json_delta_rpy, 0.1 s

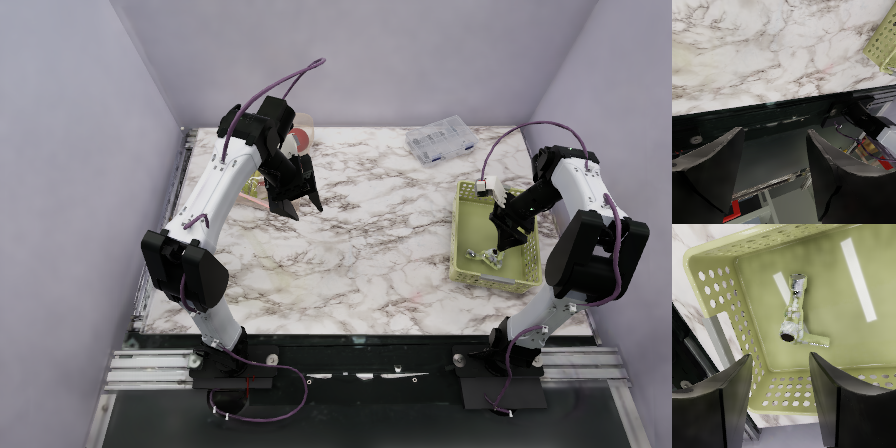R 267 -336 130, -3 44 -90, 88 -40 -23, 49. L 272 133 254, 10 -37 -92, 17 -91 38, 56. Camera -172 63 918, 52 0 -86, 0 -100 -1

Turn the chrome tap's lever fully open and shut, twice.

{"right": {"position": {"x": 0.3, "y": -0.1, "z": -0.5}}}
